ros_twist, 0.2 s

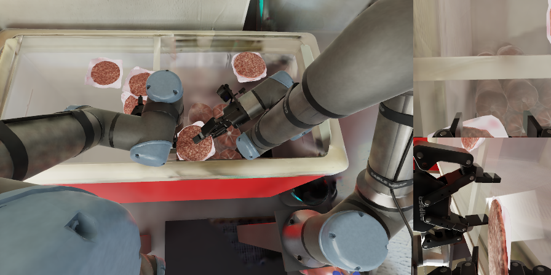R 313 -10 13, -37 83 -42, 17 -38 -91, 26. L 339 70 -20, 1 0 -100, 100 -5 1, 70. Camera 56 41 722, 35 -10 -93, -10 -99 7

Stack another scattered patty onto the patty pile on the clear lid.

right_twist: {linear: {x: -0.001, y: 0.001, z: 0.000}, angular: {x: 0.00, y: 0.00, z: 0.00}}
right_gripper: {position: 0.011}
left_twist: {linear: {x: 0.000, y: 0.000, z: 0.000}, angular: {x: 0.00, y: 0.00, z: 0.00}}
left_gripper: {position: 0.070}
